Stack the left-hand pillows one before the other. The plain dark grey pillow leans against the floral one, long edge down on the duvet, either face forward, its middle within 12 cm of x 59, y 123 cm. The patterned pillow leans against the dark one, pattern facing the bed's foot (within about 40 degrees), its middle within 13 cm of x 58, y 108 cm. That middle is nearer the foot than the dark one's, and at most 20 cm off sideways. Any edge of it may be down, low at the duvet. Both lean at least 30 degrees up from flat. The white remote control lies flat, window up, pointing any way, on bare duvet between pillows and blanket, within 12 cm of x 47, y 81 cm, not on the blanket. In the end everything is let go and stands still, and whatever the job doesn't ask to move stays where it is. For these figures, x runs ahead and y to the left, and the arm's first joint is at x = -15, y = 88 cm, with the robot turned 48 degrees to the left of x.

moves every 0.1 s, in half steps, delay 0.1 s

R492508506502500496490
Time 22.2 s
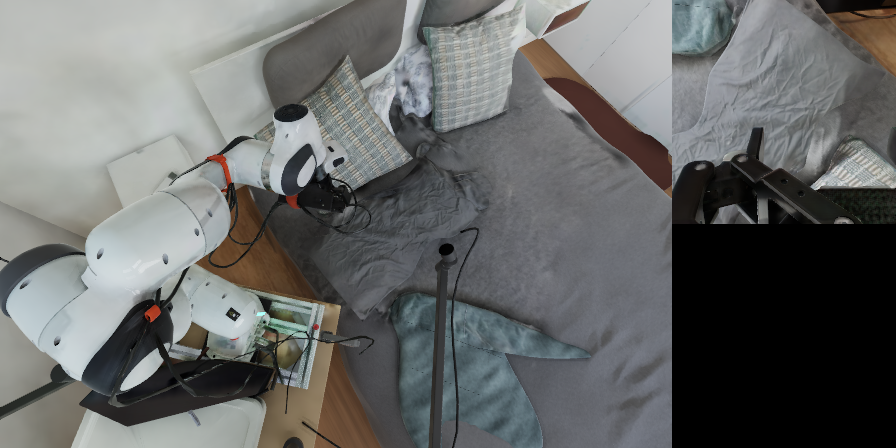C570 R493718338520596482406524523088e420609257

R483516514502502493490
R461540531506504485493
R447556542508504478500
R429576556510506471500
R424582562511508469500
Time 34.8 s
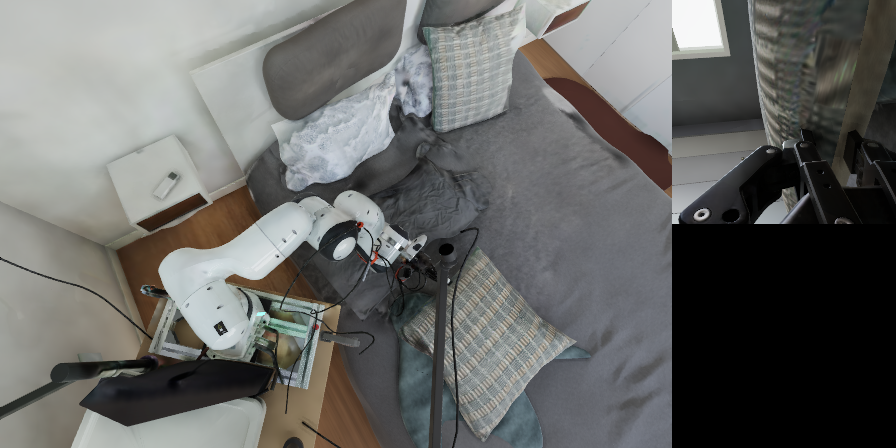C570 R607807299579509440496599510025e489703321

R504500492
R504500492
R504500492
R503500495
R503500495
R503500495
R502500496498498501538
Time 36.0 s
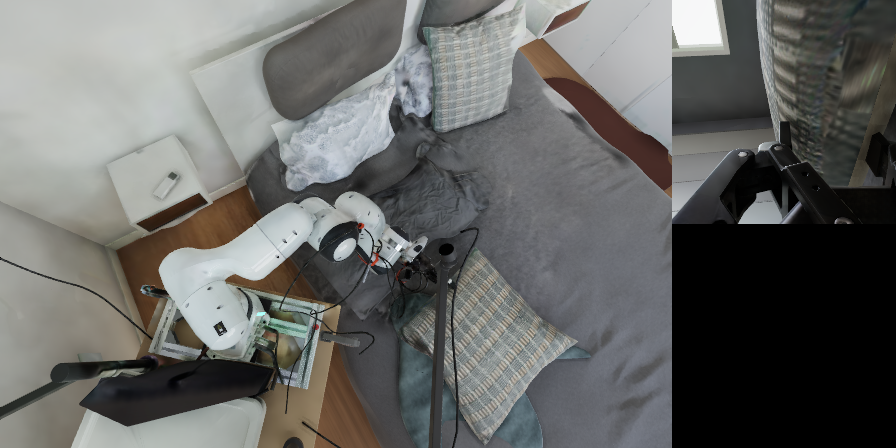C570 R608807298580509440495600509057e489702321

hold
hold
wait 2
R494498505500500500508
R487498510500500500508
R467490523500500500506
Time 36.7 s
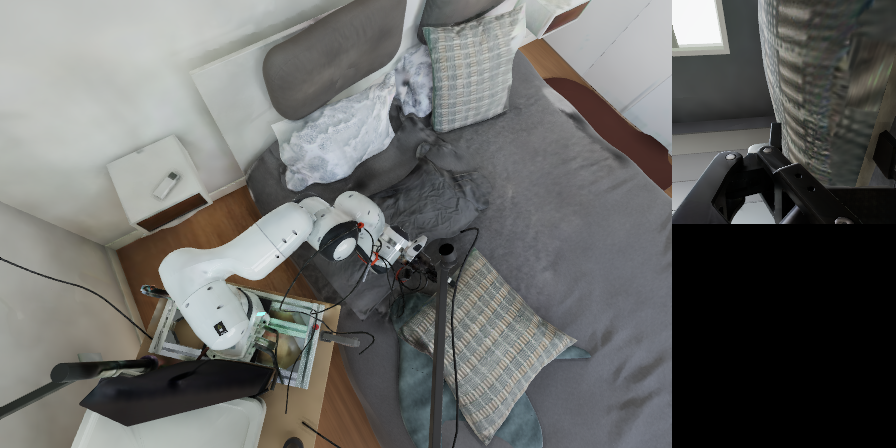C570 R607807299580509440495600509067e489701322

R452484530
R433454535502494499500
R425428531504490499500
R413410523506486501500
R410408518507484502500
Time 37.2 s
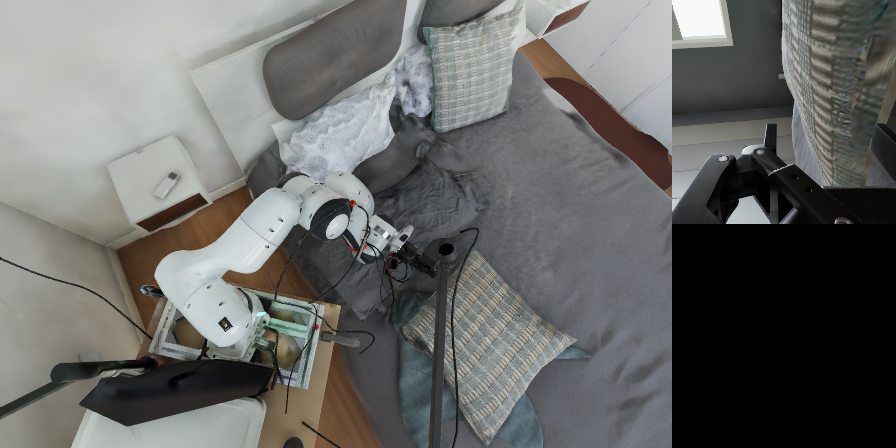C570 R593797308582509444496599510071e482687331

R396436513507482502500
R383462513506484501500
R371490510507484499500
R367502513506484498500
R364506508506484501500
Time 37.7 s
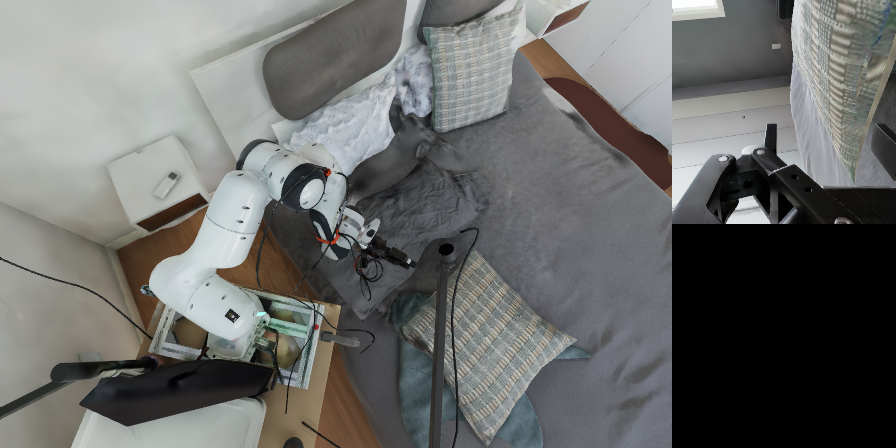C570 R564785312589513457493599515071e466663338

R365504510506486501500
R366504511507486499500
R365504510506486498500
R365506510504486499500
R363504511506486501500
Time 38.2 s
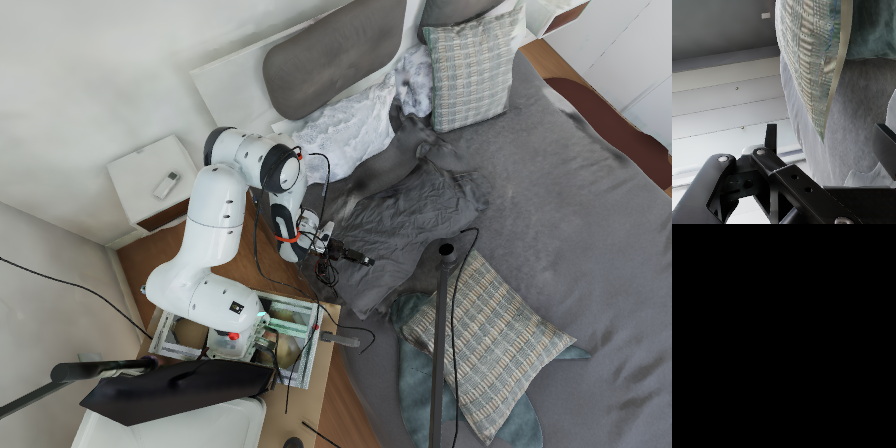C570 R529787315594515470491598518071e451658344

R366502511507486499500
R366504511507486499500
R366506511506486498500
R366508511504486499500
R367516513504486499500
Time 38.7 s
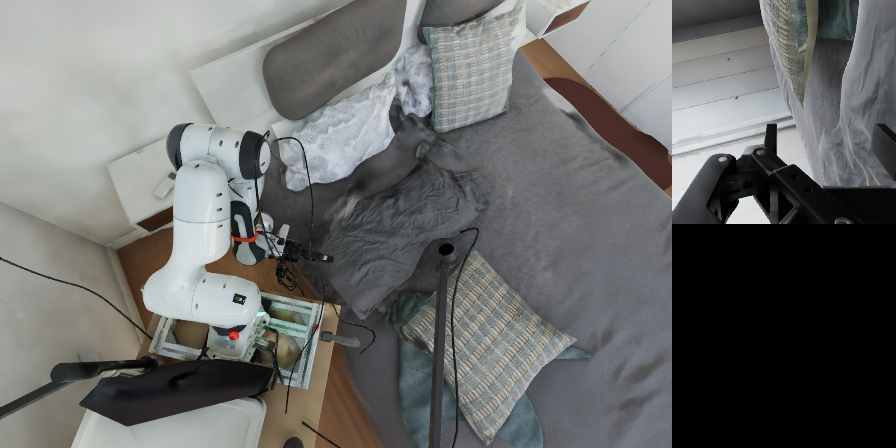C570 R494788319597516484488597522071e433658348

R372524515507488499500
R398532517506490501500
R421538516504492499500
R457530511
R472522507
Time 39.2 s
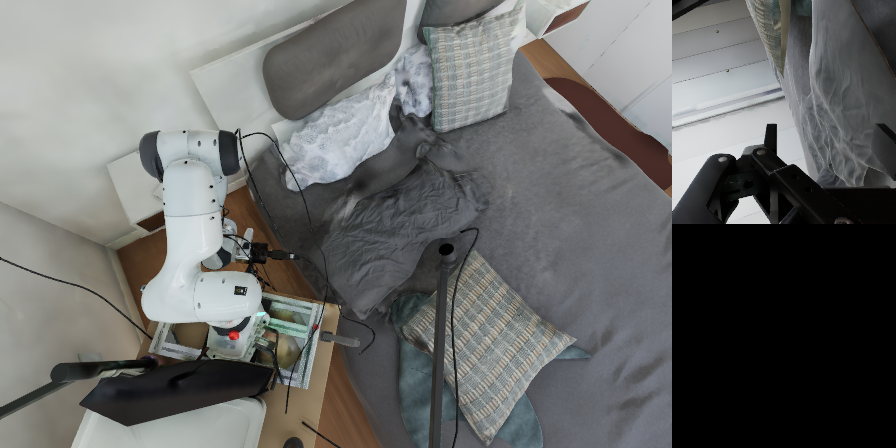C570 R467795323599516495485596524071e416665351

R490508503
hold
hold
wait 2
R502518499496498498500
R503536500492498496500
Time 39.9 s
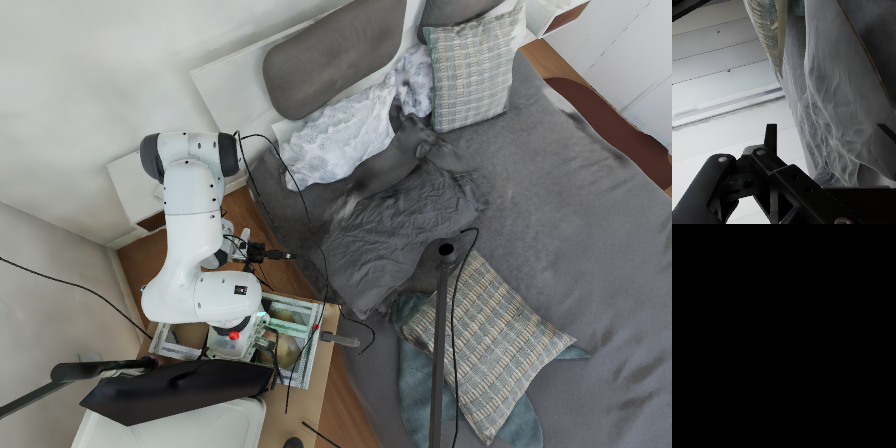C570 R464797324599516495486596524071e414670352

R504566505487496490500
R503582510483496488500
R510578513483496488500
R517564515487498490500
R529538520491500492500
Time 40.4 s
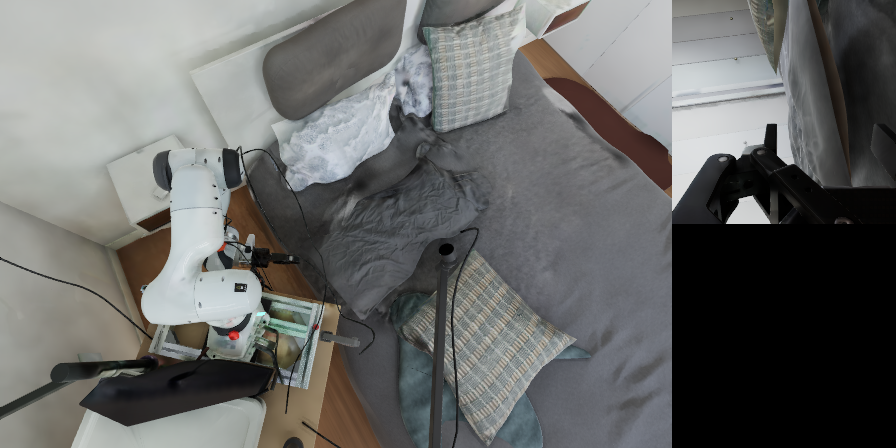C570 R466813325600508496493599511071e411689354

R536528523493500495500
R545514525
R549508527
R550502524
R541502523
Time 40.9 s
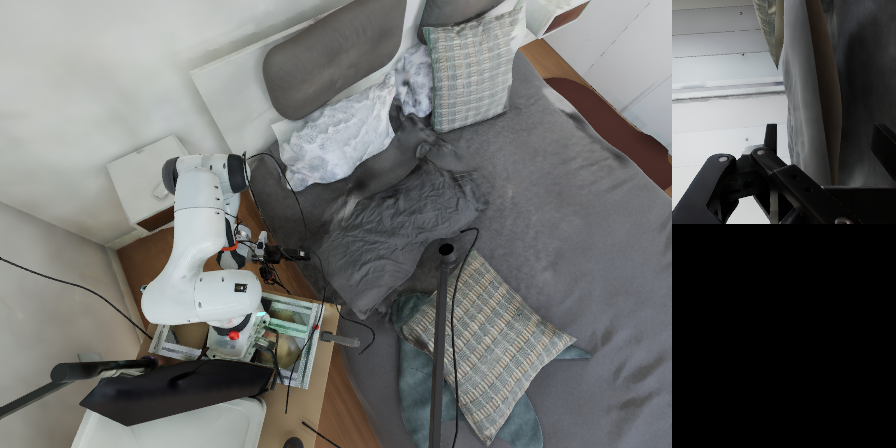C570 R477818330600504496496600507071e413696354

R527502515
R516504510
R505502506
R501502504
hold
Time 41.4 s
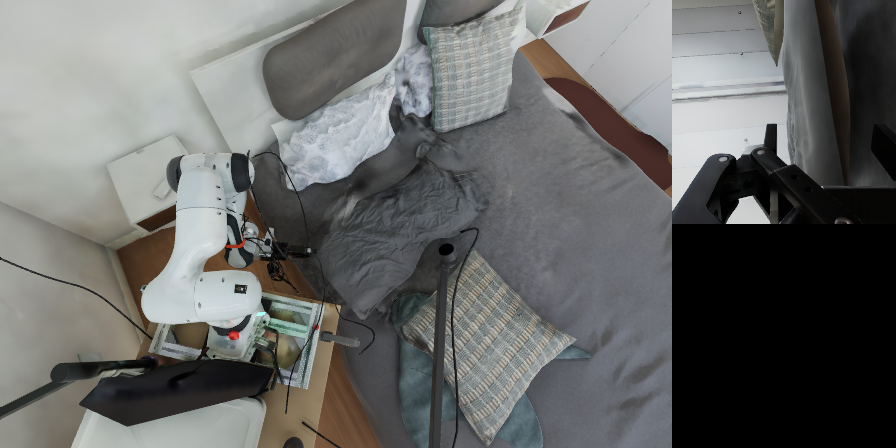C570 R482818333600504496496600507071e416695354

hold
R501502502500500500460
R501502502500500500460
R501500502500500500460
R502500499500500500460
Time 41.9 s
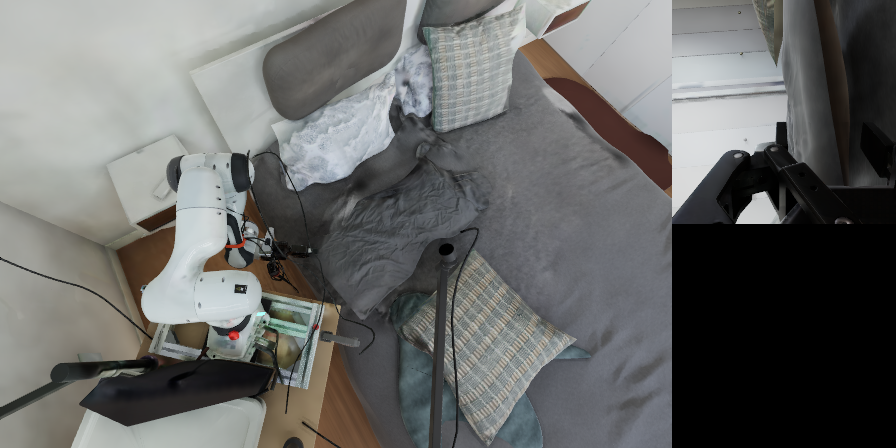C570 R482818333600505496496600507052e416695354

R503496500499500498460
R503494500500500497462
R503494500500500497467
R503496500502500499470
R502498499502500499472
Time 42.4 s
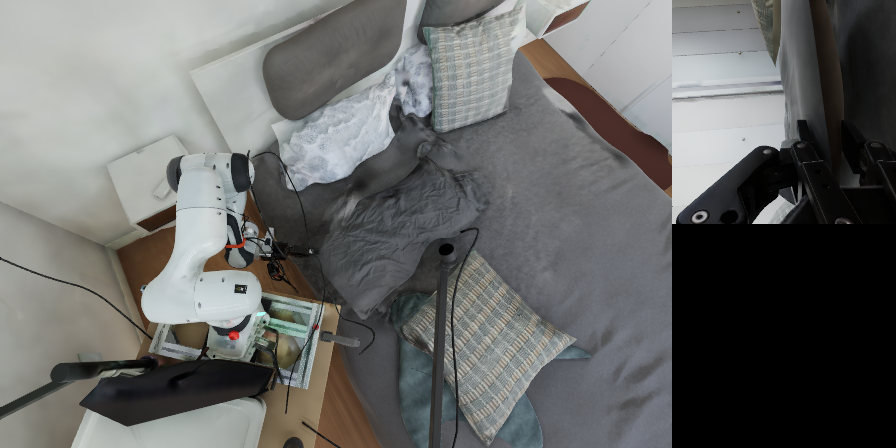C570 R482818333600505496495600507028e416695354

R502498499502500499473
R502498499500500500474
R500498500500500500474
hold
R500488503501502502490
R501478504504502502490
R500448510512506506490
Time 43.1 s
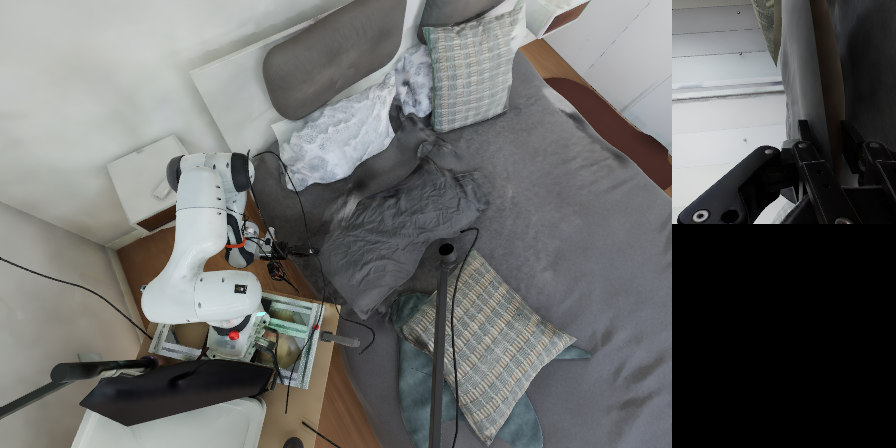C570 R482817334600505496495600508027e416692354

R500426513516508508490
R500398520520510510490
R500388523521512511490
R500388523521512511490
R500390523521512511490
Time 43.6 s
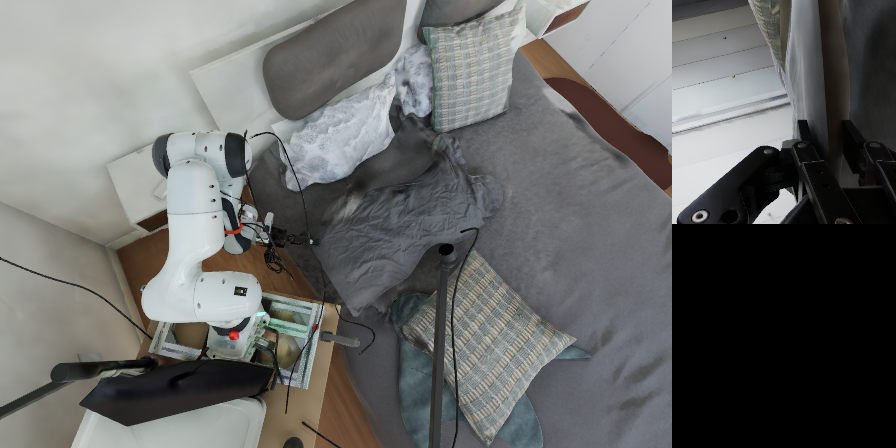C570 R483797339598515489488596525028e421666351

R506390533524510511490
R510388545524508511490
R519386559524506511490
R524390565524506511490
R528390575524506511490
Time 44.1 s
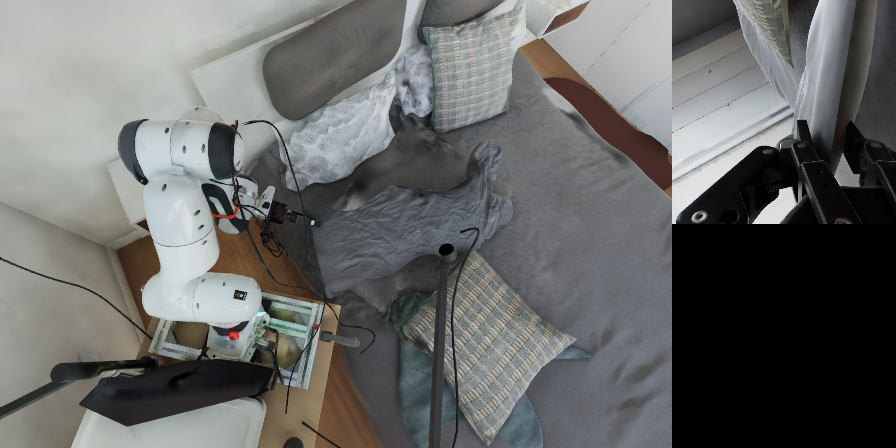C570 R486770350594529484481586548028e427633332

R530390580523506513490
R530390586524504514490
R528392587524504514490
R527392586524502514474
R528392587524502511475
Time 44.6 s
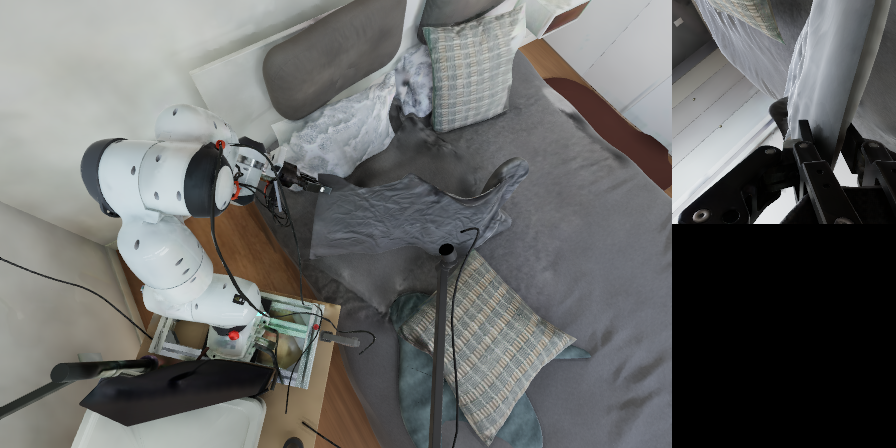C570 R494742369589544486477569569025e430615308

R531390588523498513476
R532390589520494512490
R537390588519488511490
R538390587516484508490
R541390585515478506490
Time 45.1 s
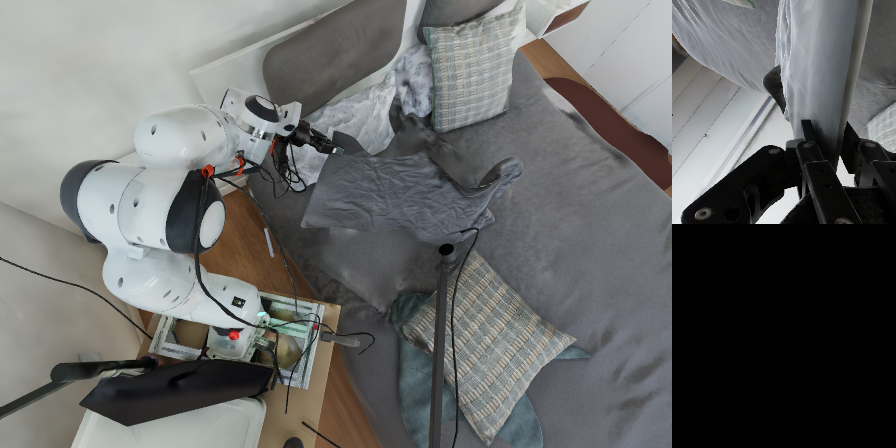C570 R503715389584554497470552580022e430610294

R541388585513474507479
R544384585512470506480
R543384586514470504480
R542386589514472504490
R544388588512472503490
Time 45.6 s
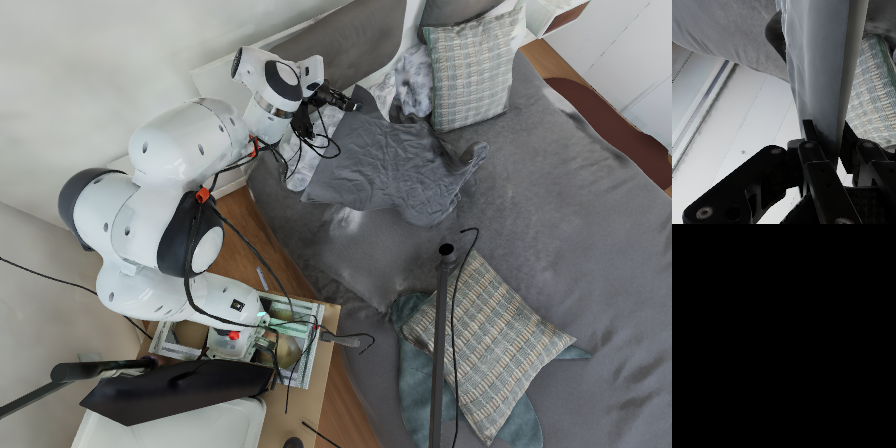C570 R515687408579558520451540578020e432609289

R556396593511474501490
R564406594511474501490
R580420598508476501490
R585424601509476498490
R588442599508478497490
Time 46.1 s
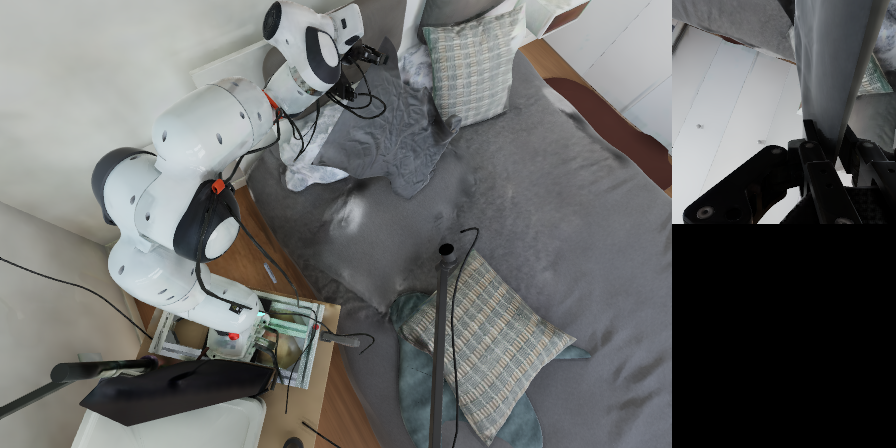C570 R532667428571559539436530571019e438613299

R588452596508480497490
R587468587505484496490
R583476580503486495490
R577494572503488495490
R576502565503490495490
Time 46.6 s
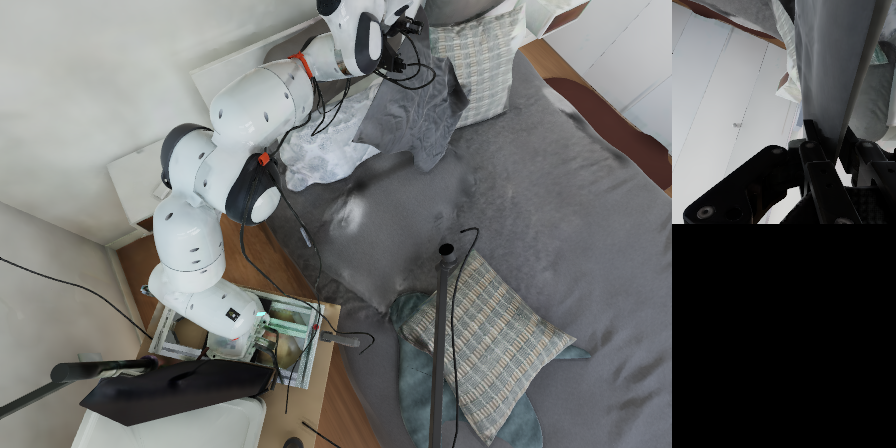C570 R554663448566558549428527564019e451626317

R565500553503492495490
R552492546503494495490
R529484530503494495490
R517482522502496493490
R507480512502496493490
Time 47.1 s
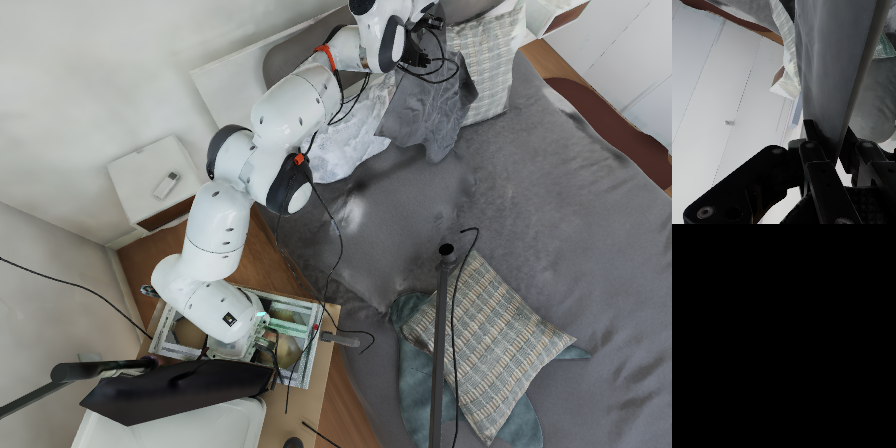C570 R567668457564557551427527562019e462641327

R503478508502496493490
R502476506503496495490
R501476504503496495490
R499478506503496495490
R499478506501496494490
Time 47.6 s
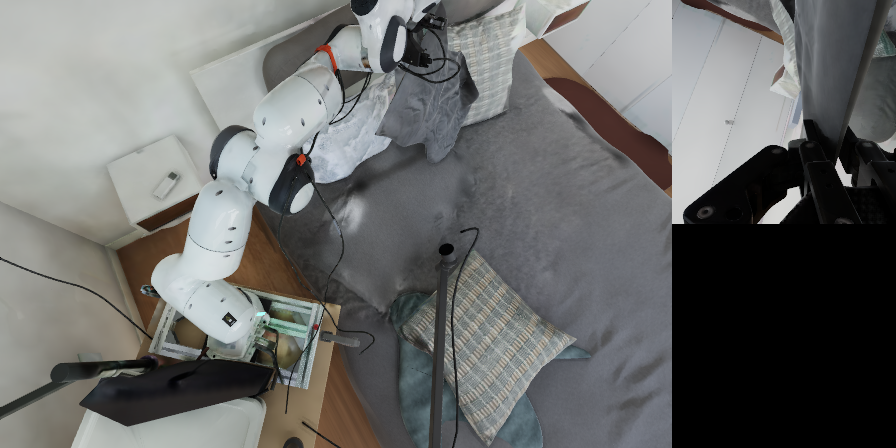C570 R568667458564556552426527562019e463642328

R501486504
R501492502
R502496503
hold
hold
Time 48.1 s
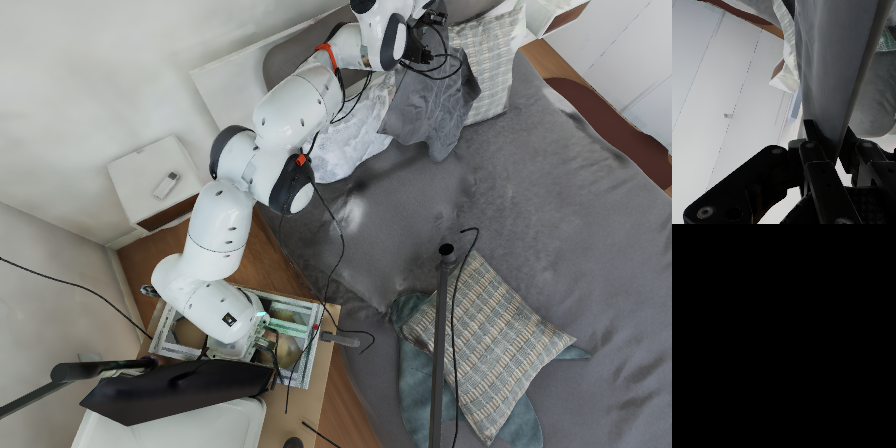C570 R568665459565555553426528561019e463642328

hold
R496508498
R495518497
R483534488
R472538481503504500490
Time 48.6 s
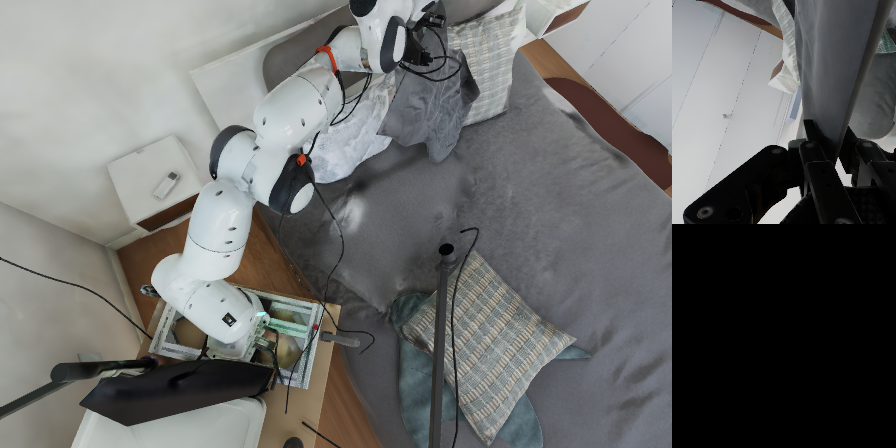C570 R567668458565555553426528561019e462641327

R440538463504510502490
R418540448502514503490
R398546435499516506490
R400546431499516506490
R404546436501516504490
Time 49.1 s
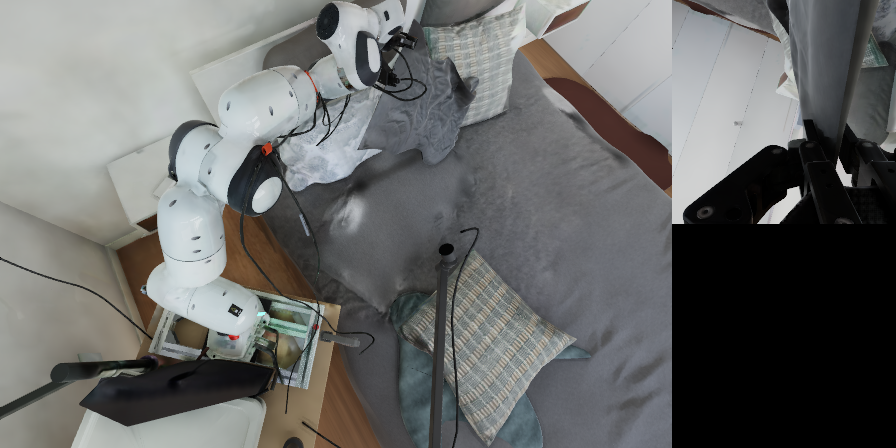C570 R550676449568555549431526567019e449627321

R403548439502516503490
R405552440501516502490
R406552439500516500490
R407556441500514500490
R410560441500514500490
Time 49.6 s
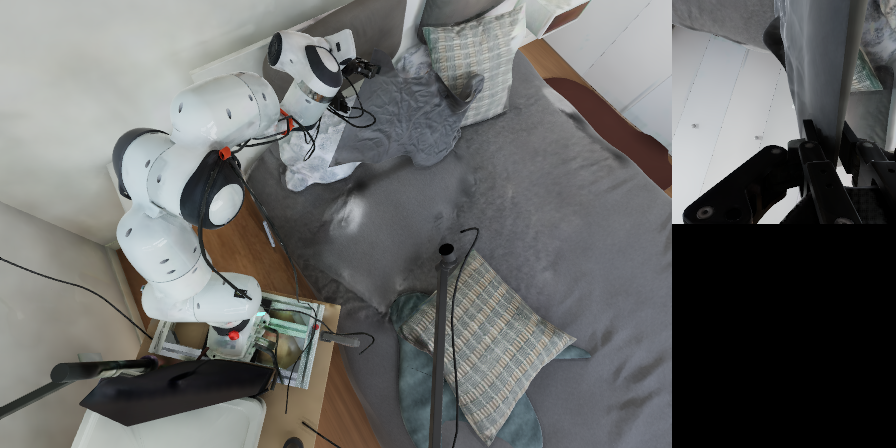C570 R525688436573555541439525575020e436617310

R413566444500514503490
R412568447500512503490
R413572451500510500490
R417574453500510500490
R421578455500512500490
